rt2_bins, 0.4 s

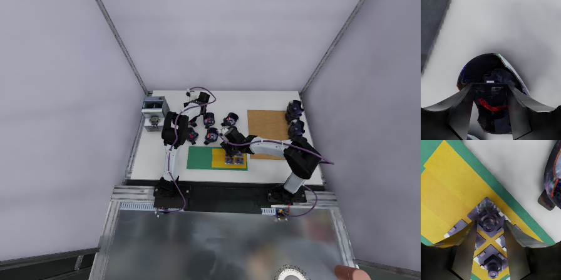R 241 -10 37, 36 37 -85, 72 -70 0, 36. L 492 261 51, 51 58 -64, 50 -80 -33, 40. Camera -182 57 966, 47 5 -88, 4 -100 -3

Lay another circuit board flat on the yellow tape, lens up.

0 128 127 172 154 136 125 151 127 128 131 127 128 128 173
